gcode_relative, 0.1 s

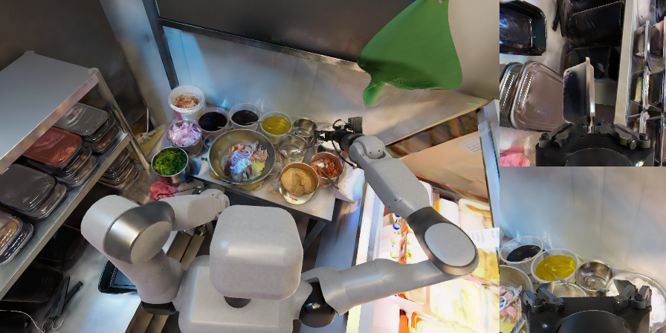R 654 -308 314, 78 25 -58, 29 -96 -1, 88. L 251 360 277, 5 89 -45, 1 45 89, 7. Camera -89 -17 1141, 54 1 -84, 6 -100 2

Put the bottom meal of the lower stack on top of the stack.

T2 G91 G1 X-0.2 Y-5.6 Z-10.3 A-0.3 B0.0 C0.0 S0.0
